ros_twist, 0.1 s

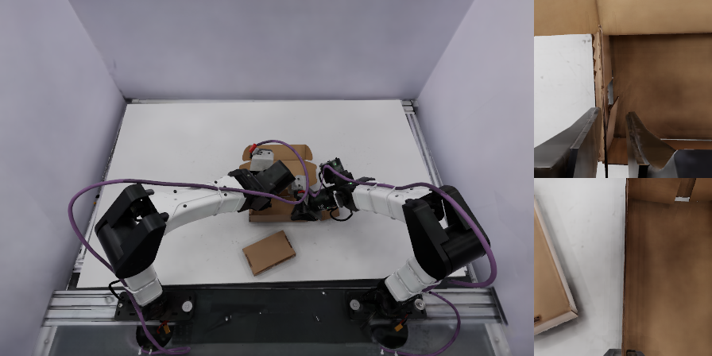R 246 -70 49, -3 81 -58, 100 1 -4, 2. L 285 47 91, 62 8 -78, 0 -99 -11, 14. Camera -110 9 862, 51 0 -86, 0 -100 0

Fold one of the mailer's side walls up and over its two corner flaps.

right_twist: {linear: {x: 0.000, y: 0.000, z: 0.000}, angular: {x: 0.00, y: 0.00, z: 0.00}}
right_gripper: {position: 0.000}
left_twist: {linear: {x: -0.004, y: -0.006, z: 0.092}, angular: {x: 0.05, y: 0.03, z: 0.02}}
left_gripper: {position: 0.014}
